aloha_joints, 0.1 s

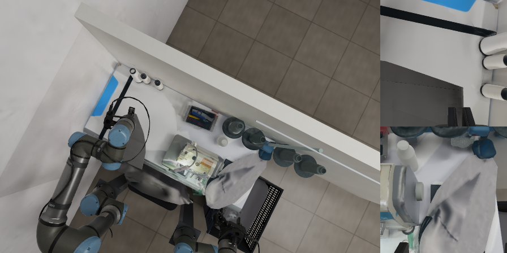R joints -74 -54 -112 -77 83 15, 374 -368 574, 48 -1 -88, -1 -100 1, 88. L joints -84 -91 -91 -71 102 268, 575 291 527, 27 27 -92, 94 13 32, 8. Camera 621 -26 1615, 4 2 -100, 46 -89 0
[-1.465, -1.582, -1.583, -1.244, 1.787, 4.672, 0.10, -1.285, -0.949, -1.958, -1.349, 1.447, 0.265, 1.00]

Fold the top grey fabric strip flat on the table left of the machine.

[-1.450, -1.764, -1.476, -1.127, 1.790, 4.664, 0.00, -1.285, -0.949, -1.958, -1.349, 1.447, 0.265, 1.00]
